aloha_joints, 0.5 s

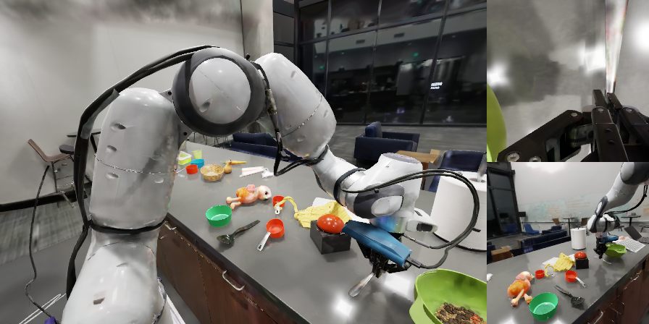R joints -21 21 -8 -117 7 139 -19, 523 -287 40, 1 1 -100, 25 97 1, 7. Camera -14 -341 543, 65 69 -33, 71 -70 -8
[-0.364, 0.370, -0.145, -2.047, 0.122, 2.422, -0.337, 0.08]

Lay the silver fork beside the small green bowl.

[-0.358, 0.239, -0.159, -2.119, 0.083, 2.358, -0.316, 0.00]
